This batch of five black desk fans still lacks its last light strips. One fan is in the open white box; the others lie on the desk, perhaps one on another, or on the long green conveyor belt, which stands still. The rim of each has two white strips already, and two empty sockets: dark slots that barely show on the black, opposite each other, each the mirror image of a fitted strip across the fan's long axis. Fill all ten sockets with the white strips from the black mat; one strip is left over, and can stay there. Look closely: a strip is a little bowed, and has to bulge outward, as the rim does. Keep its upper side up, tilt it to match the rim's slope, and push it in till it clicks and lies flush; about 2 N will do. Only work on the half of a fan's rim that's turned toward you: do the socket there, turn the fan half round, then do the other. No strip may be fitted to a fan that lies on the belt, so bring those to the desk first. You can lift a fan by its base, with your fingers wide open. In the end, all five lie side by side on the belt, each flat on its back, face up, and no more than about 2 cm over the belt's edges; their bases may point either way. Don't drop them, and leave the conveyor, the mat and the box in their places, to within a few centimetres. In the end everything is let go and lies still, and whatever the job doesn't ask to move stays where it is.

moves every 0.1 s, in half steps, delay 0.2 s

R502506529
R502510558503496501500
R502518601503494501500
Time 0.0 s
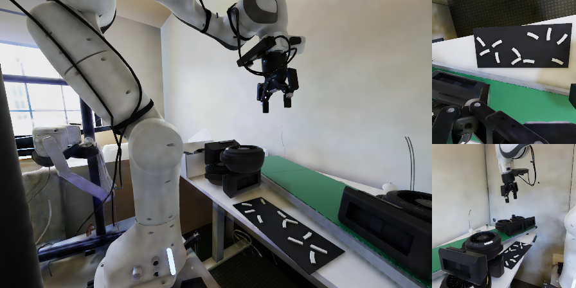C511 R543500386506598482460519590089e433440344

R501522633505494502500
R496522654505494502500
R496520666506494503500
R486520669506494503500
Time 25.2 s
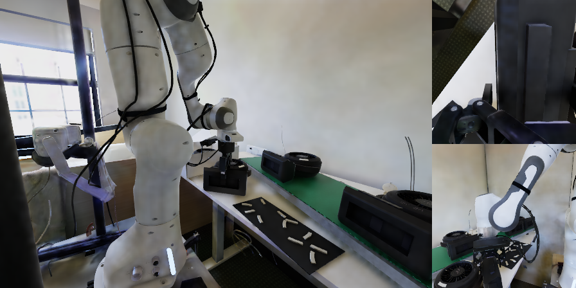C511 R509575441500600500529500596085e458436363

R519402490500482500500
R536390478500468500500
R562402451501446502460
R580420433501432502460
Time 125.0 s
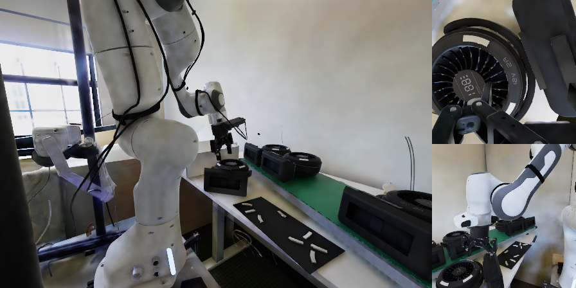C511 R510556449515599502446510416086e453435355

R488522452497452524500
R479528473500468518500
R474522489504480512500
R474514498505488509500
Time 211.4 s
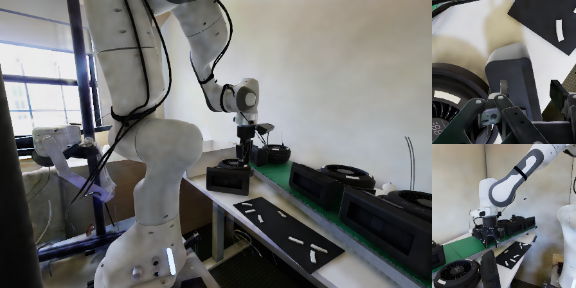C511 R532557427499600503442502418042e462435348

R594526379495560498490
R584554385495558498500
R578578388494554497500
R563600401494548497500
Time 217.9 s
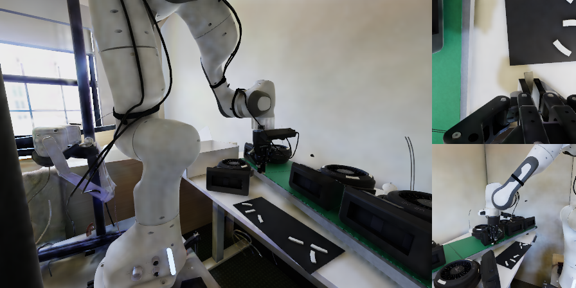C511 R541558425507600504407508463011e463435351

R399492617504508478490
R398498618506508474490
R394504616509508470490
R390508613511508469490
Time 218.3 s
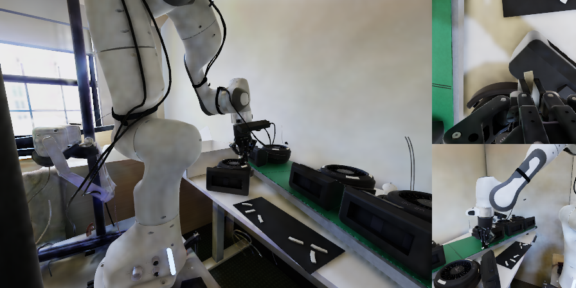C511 R526555444517598506408518465011e459435352

R394516607513508468490
R400522601513506468490
R424530583513506473490
R446536572511506478490
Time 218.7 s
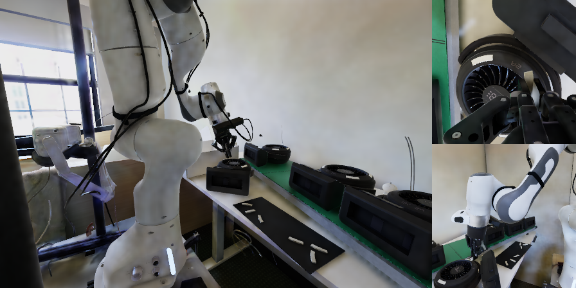C511 R509556460533594511412535467011e457435358

R476540549509506486490
R496542534505506493490
R510536522504506495490
R512528518504506498490
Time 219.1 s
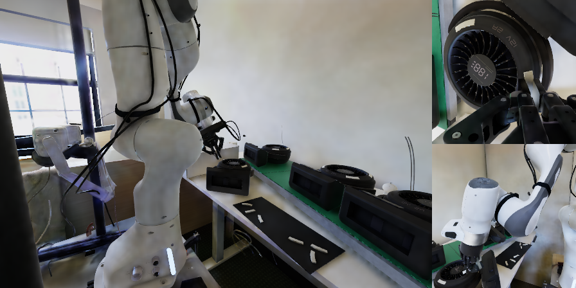C511 R501561468542590514416544469011e458436364

R508518516
R505508513
R504504512
R503500510
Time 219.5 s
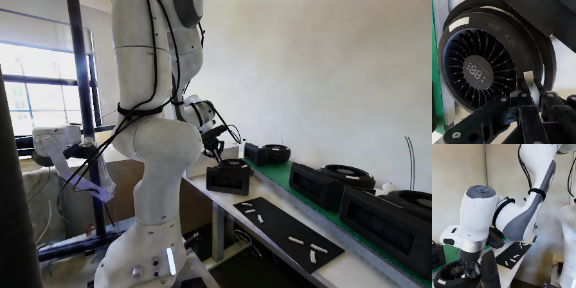C511 R502564469542590513415544470011e460436368

R502500508
R502502508
R501502506
R500502504
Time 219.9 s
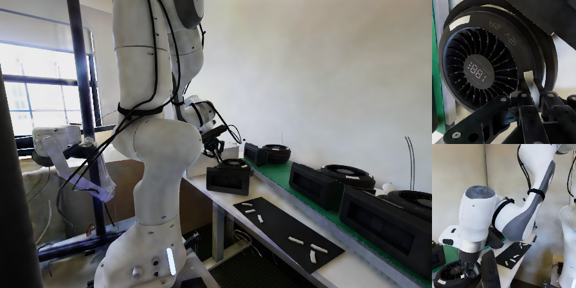C511 R503564469542589514415545471011e461437368

hold
hold
hold
hold
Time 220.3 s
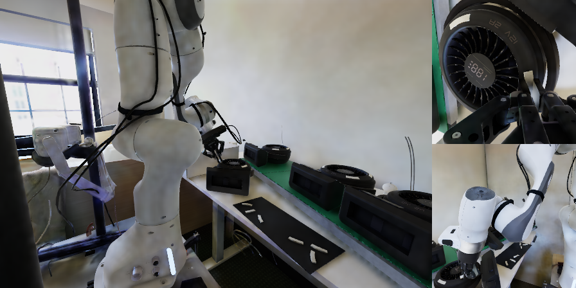C511 R503564470543589514415545472011e461437369

hold
R500502500
R502504499500498500490
R502504499
R504504498
R504504498
R504504498
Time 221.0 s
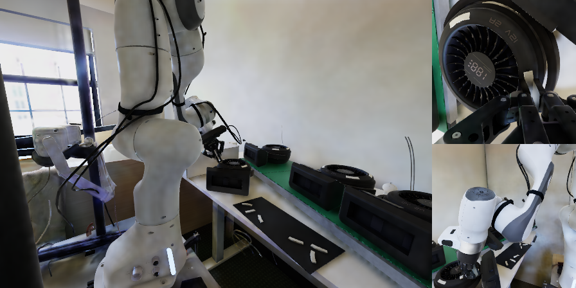C511 R503565470543589515415545472011e461437369

R504504498
R504504498
R504504498
R504502498
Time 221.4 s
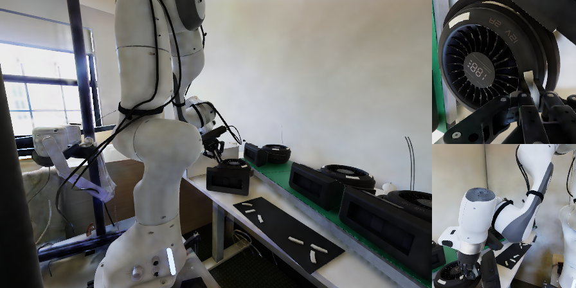C511 R503565470543589515416545471011e462437369

hold
R502502499
hold
R502504499
R504506500
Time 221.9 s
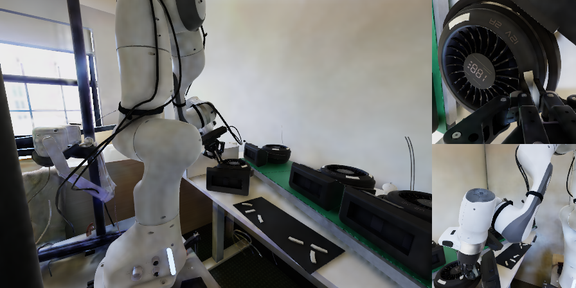C511 R503565470543589515415545472011e462437370

R504510500
R504510500
R506512499
R506512499
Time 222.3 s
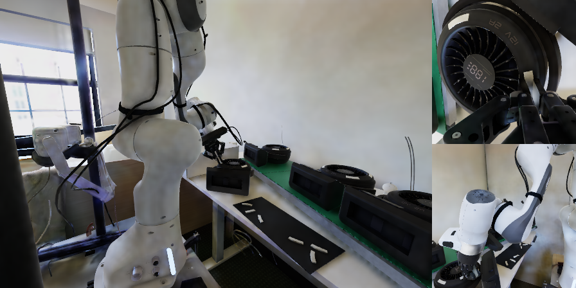C511 R504566470543589515416545471011e462437370

R506512499
R507512496
R509514495
R509516495
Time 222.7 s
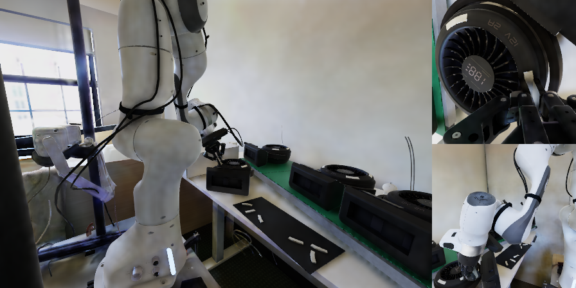C511 R504568470543589515416545472011e463437371

R510516493
R508512494
R505510493
R505510493
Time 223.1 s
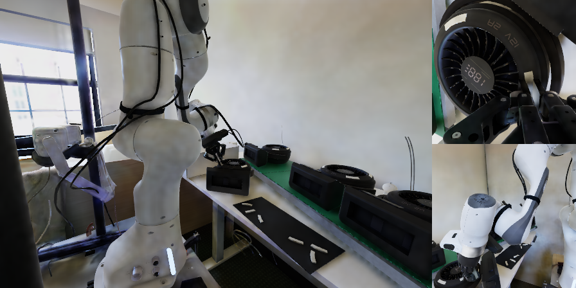C511 R505569470543589516416546472011e464438372

R505510493
R505510493
R505510493
R505510493
R505510493
R503504496497500499514
R500500500500500500509
R496488497500498500509
R493474495
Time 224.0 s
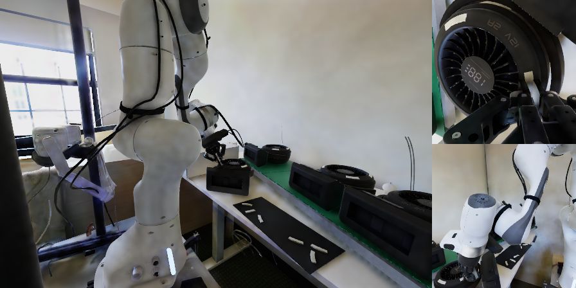C511 R505569470543589516416546472020e464437372

R492452484493490504500
R492432472488480507500
R499426455478464510540
R502440449477464508540
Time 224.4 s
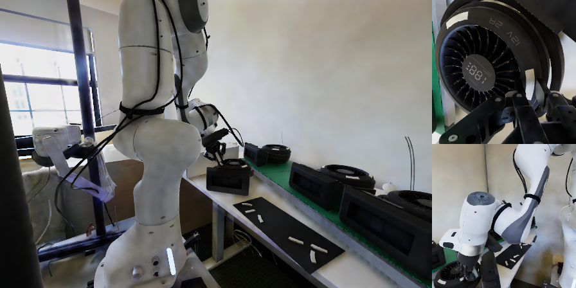C511 R504565471540590516415543468020e462437369

R504448435473456512540
R496466441477464512540
R500476432475452518540
R495486439479456516534
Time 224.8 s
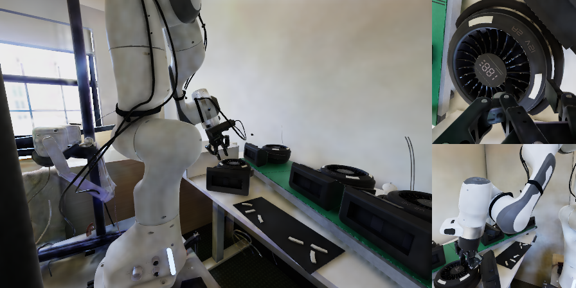C511 R508558466533593513421535449052e459436362

R500488428473444521525
R495490439478454518515
R495492428477442526505
R488494443484454522500
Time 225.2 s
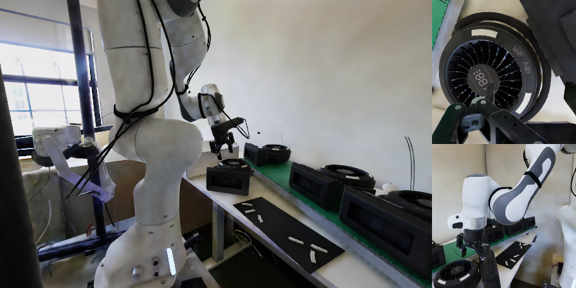C511 R511556458524597508433522429086e459435358

R491498428482438530500
R489506424482438530500
R486516423486436533500
R481522444491452525500
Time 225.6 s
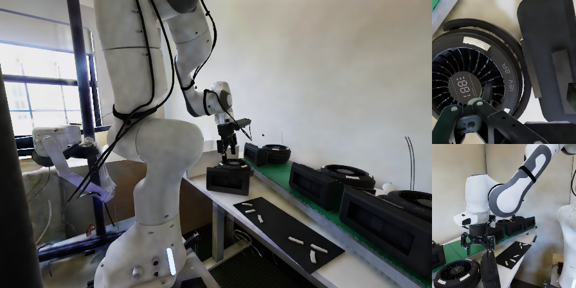C511 R515557449512599503452508412085e461435355

R474528464495468521500
R467520481499480514500
R466514491499488512500
R470506498500492509500
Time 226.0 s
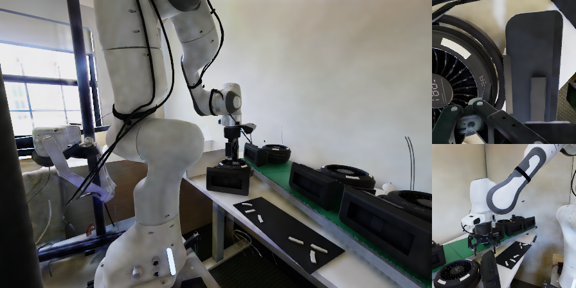C511 R516560442504600500468501405085e462435354

R472502499500494509500
R473502501502494508500
R475502500502494508500
R478500498502496508500
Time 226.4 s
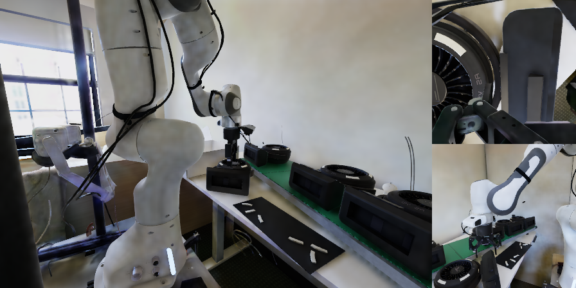C511 R515561442503600500470501405085e463435354

R485498497
R491496496
R495496496
R497494495
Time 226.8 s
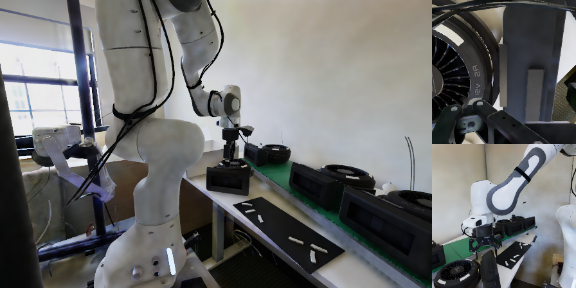C511 R513562443500600500472500404085e463435354

R498496496
R499496498
hold
hold
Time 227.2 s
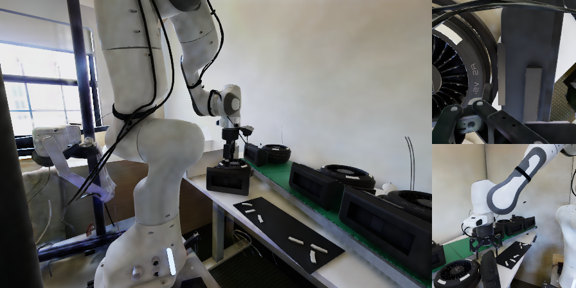C511 R513561442500600501472500404085e463435353

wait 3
R500514500
R500526500
R501542502
R504552507
